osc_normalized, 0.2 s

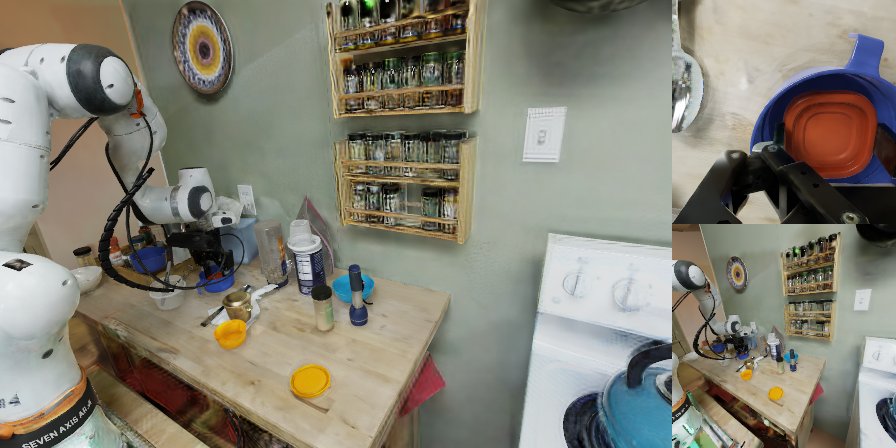R 495 237 31, 0 0 -100, -18 98 0, 65. Camera -72 -617 540, 77 53 -36, 54 -84 -8

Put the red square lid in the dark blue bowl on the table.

[0.000, 0.000, 0.000, -0.001, -0.001, -0.004, 0.29]
